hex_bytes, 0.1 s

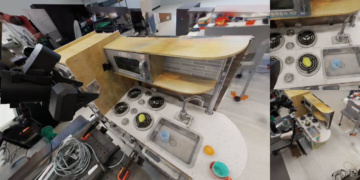R -174 165 216, 50 67 55, 74 1 -68, 86. Camera 625, -15 66 73, 98 22 0

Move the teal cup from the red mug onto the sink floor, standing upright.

83F8BF91B7AD7DE846011
